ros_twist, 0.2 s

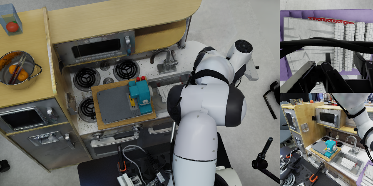R 565 -374 86, 0 0 -100, -100 5 0, 42. Camera -21 131 1462, 41 -8 -91, -19 -98 0

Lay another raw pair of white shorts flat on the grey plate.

twist: {linear: {x: 0.005, y: -0.006, z: -0.032}, angular: {x: 0.00, y: 0.00, z: 0.00}}
gripper: {position: 0.042}
